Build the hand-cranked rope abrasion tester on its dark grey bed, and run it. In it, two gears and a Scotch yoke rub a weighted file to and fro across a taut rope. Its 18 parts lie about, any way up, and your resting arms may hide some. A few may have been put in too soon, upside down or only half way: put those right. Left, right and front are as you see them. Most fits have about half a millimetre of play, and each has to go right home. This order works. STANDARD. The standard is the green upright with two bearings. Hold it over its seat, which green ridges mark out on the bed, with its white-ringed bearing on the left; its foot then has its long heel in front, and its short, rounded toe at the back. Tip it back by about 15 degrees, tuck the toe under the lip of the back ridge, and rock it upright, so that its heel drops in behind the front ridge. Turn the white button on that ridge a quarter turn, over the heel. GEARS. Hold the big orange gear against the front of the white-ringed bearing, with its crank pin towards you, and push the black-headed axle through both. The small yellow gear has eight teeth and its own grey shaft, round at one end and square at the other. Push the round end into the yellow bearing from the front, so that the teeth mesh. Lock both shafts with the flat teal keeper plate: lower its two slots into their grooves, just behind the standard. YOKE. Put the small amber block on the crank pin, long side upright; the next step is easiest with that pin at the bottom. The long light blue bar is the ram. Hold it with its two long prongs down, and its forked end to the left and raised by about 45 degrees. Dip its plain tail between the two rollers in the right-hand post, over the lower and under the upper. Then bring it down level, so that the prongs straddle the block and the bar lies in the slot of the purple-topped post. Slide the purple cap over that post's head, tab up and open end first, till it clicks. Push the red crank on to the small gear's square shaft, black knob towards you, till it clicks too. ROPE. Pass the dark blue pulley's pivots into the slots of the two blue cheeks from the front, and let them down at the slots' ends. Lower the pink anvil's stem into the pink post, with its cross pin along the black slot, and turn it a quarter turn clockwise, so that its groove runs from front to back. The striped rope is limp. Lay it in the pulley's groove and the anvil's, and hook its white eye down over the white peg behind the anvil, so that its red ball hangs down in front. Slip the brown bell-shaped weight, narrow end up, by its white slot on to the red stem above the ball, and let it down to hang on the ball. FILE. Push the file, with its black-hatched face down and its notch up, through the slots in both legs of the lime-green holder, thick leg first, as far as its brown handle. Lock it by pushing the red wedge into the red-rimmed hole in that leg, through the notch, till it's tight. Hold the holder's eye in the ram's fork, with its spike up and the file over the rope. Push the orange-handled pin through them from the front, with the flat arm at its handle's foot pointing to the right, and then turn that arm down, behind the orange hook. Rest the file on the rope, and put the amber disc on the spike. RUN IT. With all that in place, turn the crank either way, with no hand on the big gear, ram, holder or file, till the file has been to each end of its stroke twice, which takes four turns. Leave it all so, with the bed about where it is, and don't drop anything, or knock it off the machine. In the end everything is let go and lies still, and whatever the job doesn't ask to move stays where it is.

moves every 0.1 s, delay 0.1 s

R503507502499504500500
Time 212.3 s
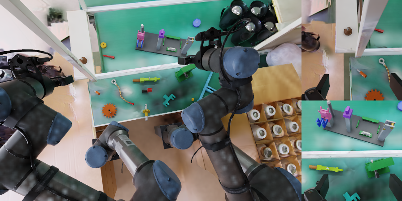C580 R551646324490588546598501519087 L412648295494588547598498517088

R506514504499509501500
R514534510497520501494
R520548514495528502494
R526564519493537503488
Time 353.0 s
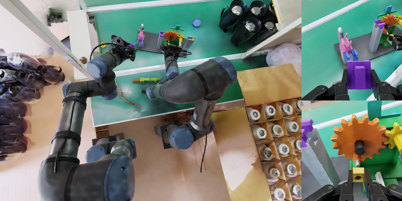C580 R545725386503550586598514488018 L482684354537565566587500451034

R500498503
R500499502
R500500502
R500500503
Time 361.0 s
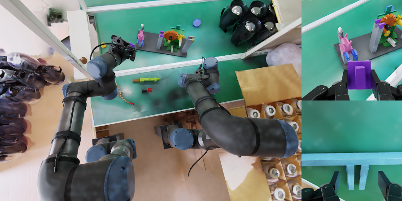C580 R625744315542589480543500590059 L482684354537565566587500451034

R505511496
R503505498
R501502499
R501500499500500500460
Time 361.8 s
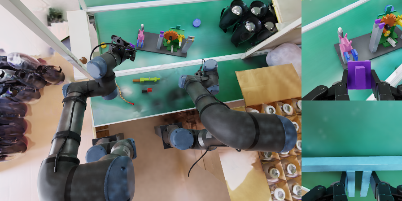C580 R627747314542589480543500590037 L482684354537565566587500451034

R500500500500500500463
R500500500500500500463
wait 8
R500492500
R500483500
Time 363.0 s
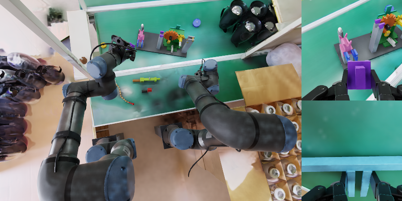C580 R627746314542589480543500590037 L482684354537565566587500451034

R496466500
R491456499
R478454504503503502490
R468460508504506504490
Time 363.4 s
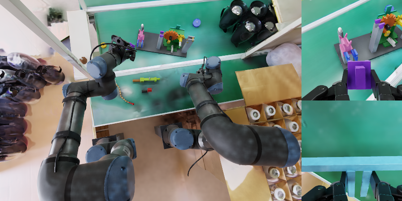C580 R624733313541589480544500590037 L482684354537565566587500451034

R455464525510513511490
R449463537514519517490
R444461548518524521490
R444460548517524522490
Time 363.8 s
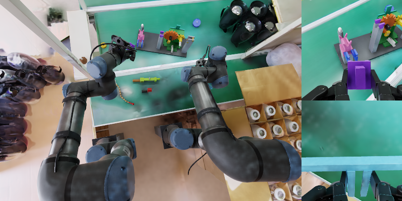C580 R606719325521597488562497578037 L482684354537565566587500451034

R443459550517524522490
R443459550518524522490
R443458551518525522490
R443458550518525522490
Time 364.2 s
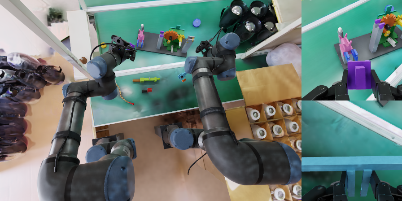C580 R586705342492599507583502556037 L482684354537565566587500451034

R443458551518524522490
R443458551518524521490
R443459551519525522490
R443460551519526523490
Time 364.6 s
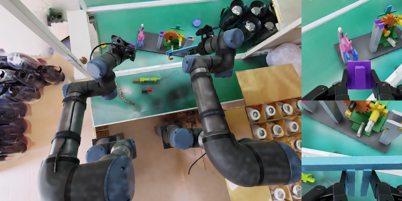C580 R565690361473590535594517530037 L482684354537565566587500451034

R445468552521528526490
R446474553522529527490
R453486550523530527490
R458491546522529525490
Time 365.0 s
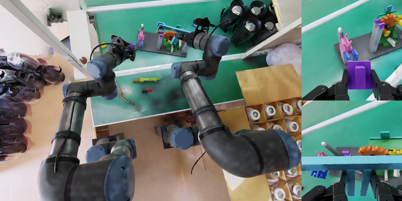C580 R545679380466564569590544504037 L482684354537565566587500451034

R469497537519525521490
R474497531515520518490
R483499520510513512490
R488500514507509508490
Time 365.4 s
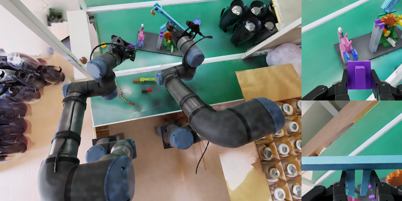C580 R535678391475541588576564492037 L482684354537565566587500451034

R495499506503504503490
R497501503
hold
hold
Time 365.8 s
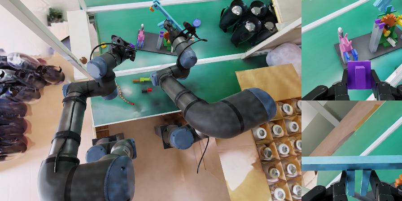C580 R534678393477538590574566491037 L482684354537565566587500451034

hold
R501501500
R503502500
R506505499
R507506499
R508508498
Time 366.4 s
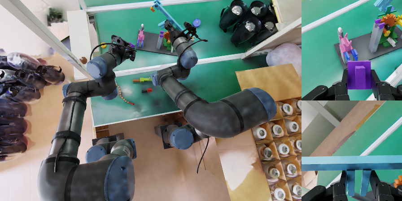C580 R536679393477537590574567491037 L482684354537565566587500451034

R508508499
R507507499
R507507499500501500490
R508507498
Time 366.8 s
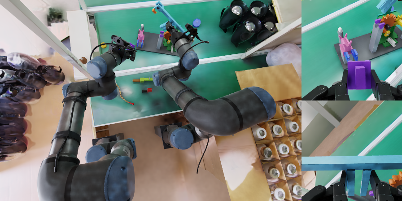C580 R538681392477537590574567491037 L482684354537565566587500451034

R508508499
R508507499
R507508499
R507507498
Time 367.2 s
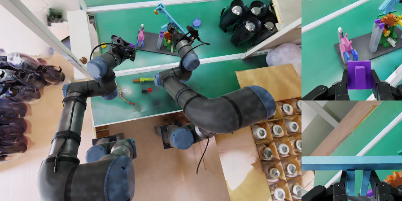C580 R541684392477537590574567491037 L482684354537565566587500451034

R506507499
R506506499
R506507499
R506506499499501500490
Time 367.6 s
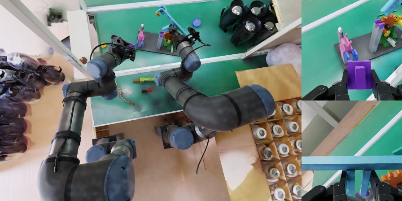C580 R543686392477537590574567491037 L482684354537565566587500451034

R504504499
R502502499
hold
hold
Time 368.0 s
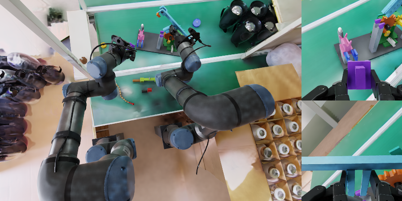C580 R544687391478538590574567490037 L482684354537565566587500451034

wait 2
R504505500500500499490
R506509499500500498490
R510515499500500496490
R510517498499500495490
R512519499499500494490
R512519499499500494490
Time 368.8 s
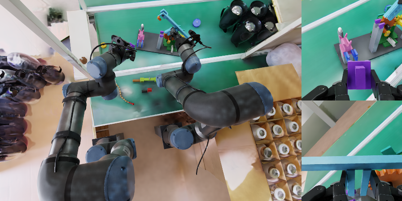C580 R547692391480540590577563489037 L482684354537565566587500451034

R512519499499500494490
R511518499499500493490
R510517499499500492490
R510516499499500491490
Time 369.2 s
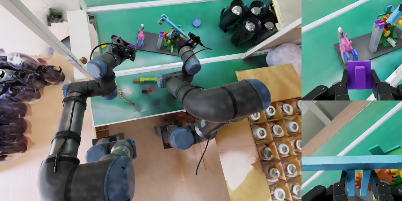C580 R551699391484542589582556489037 L482684354537565566587500451034

R509515499499500491490
R508515500499500492490
R505513500499500492490
R503512500499500493490
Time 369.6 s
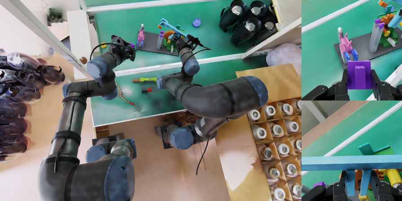C580 R554704390489545589588547488037 L482684354537565566587500451034

R500508500499500494490
R499507500499500495490
R497504500500500496490
R497503500500499496490
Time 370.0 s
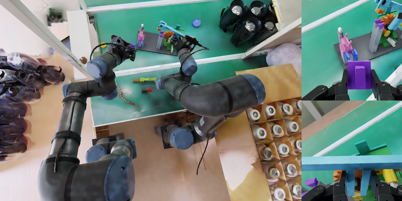C580 R554706390492546588591541487037 L482684354537565566587500451034

R497503501500499497490
R498502501499500497490
R498501501
hold
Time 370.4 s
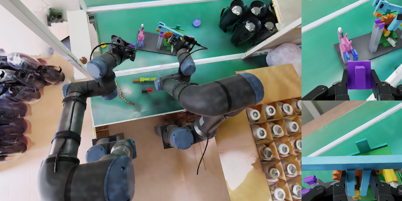C580 R553707390493547588592537487037 L482684354537565566587500451034

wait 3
R498500500501500499490
R497501500501500498490
R497502500500500496490
R497504500499500496490
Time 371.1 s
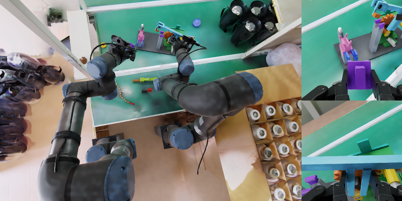C580 R552706391494546589593536487037 L482684354537565566587500451034

R497504500499500496490
R496503501500500496490
R497504501499500496490
R496505501499500496490
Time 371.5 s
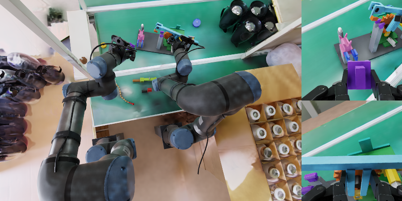C580 R551707391496547588594531487037 L482684354537565566587500451034

R497505500499500496490
R496504500500499495490
R497504500499500495490
R497505500499500496490
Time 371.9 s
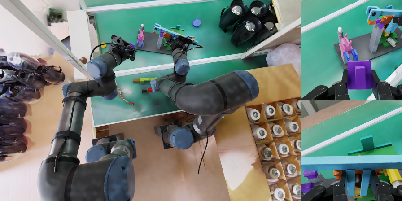C580 R550708391499547588596526487037 L482684354537565566587500451034

R497505501499500496490
R496505501500500495490
R496506501499500494490
R495507500499500494490
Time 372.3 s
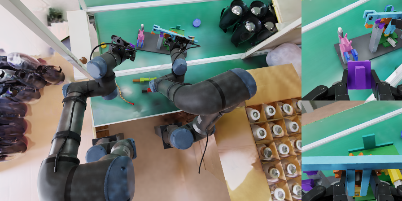C580 R548710391502548588597520487037 L482684354537565566587500451034

R496508500499500493490
R496508500499500493490
R497508501499500493490
R497508501499500494490
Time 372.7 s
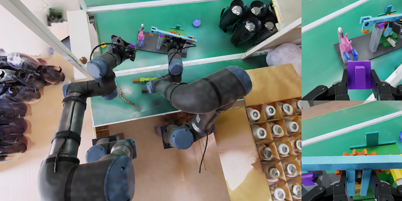C580 R547712391505548587598513487037 L482684354537565566587500451034

R496508501499500494490
R496508500499500494490
R498507500499500494490
R499507500499500495490
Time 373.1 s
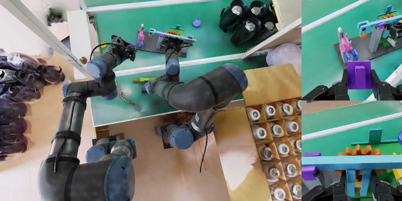C580 R546715391510549587599505487037 L482684354537565566587500451034

R499505501499500496490
R499504501
R500503500
R500503500500500498490
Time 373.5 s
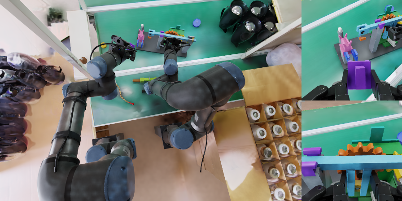C580 R546716391511549586599501486037 L482684354537565566587500451034

R500503500
R500503500
hold
hold
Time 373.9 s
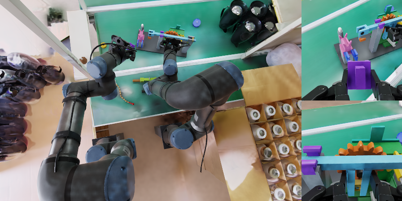C580 R546716391512549586599500486037 L482684354537565566587500451034

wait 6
R500500500500500500518
R500500500500500500518
R500500500500500500518
R500500500500500500513
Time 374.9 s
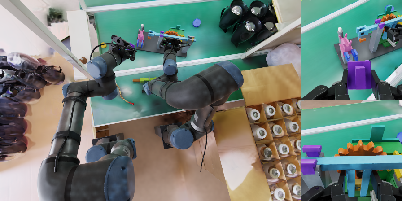C580 R546716391512549586599500486054 L482684354537565566587500451034

hold
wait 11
R499496493
R498491485
R500482470498499500500 L507503504498499501490
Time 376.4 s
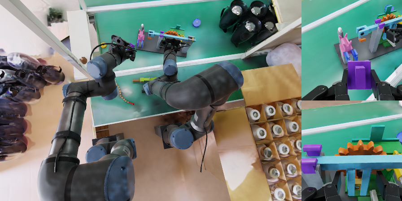C580 R545715389512549586599499487054 L482684354537565566587500451034

R504476462495498500500 L514506508496497502490
R522471458486494500500 L533514518489493504490
R537470460478492500500 L545520525484489505490
R555467458471489500500 L560526533479486506490
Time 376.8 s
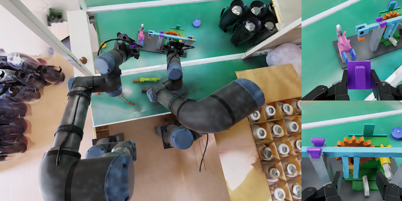C580 R552706375507562578600497493054 L492688360529574560591498458034

R558465456468488500500 L564529535478485507490
R561463456467487500500 L567529536477485508490
R559464457468488500500 L565529535478486508490
R550470464473490500500 L554524529481488506490
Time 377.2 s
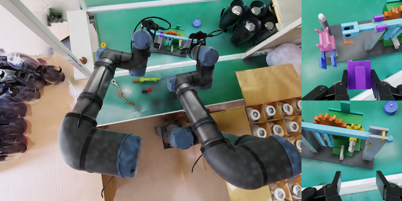C580 R571696362499586552600497507054 L512697371514589544597497475034

R542474469478491500500 L545521524484490505490
R527483480486494500500 L529514516489493503490
R518489486490496500500 L521510511493495503490
R507497494496499500500 L509504504497498501490
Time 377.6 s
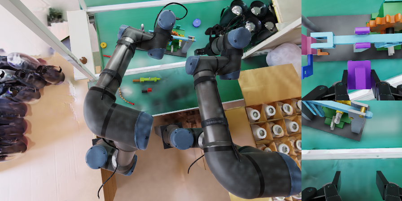C580 R585687351495596527598500518054 L527704380504596527599499487034

R503498498 L505502502
hold
hold
hold
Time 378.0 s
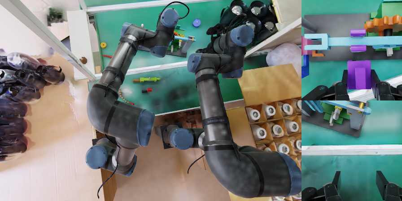C580 R586687351495597526598500519054 L528705380504597526599499488034

L500500501
L500500502
L500500503
L500501503
L500500503
L500500503
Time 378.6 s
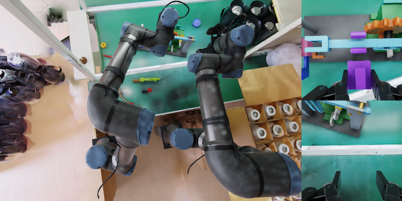C580 R586686351495597526598500519054 L529705381504597526599499488034

L500500503
hold
L501500501
L501500502
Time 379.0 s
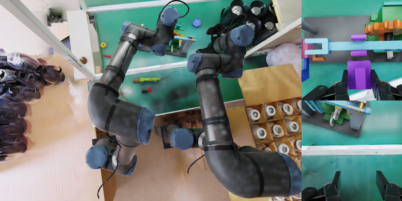C580 R586686351495597526598500519054 L529705382504597526599499488034

L501500502
L500500502
L500500502
L500500503
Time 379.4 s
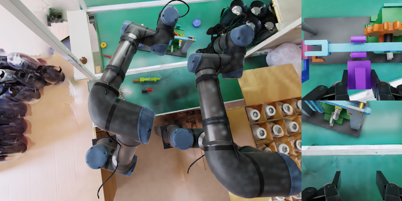C580 R586686351495597526598500519054 L529704383504597526599499488034

L501501503
L500500502
L500500502
L500500502
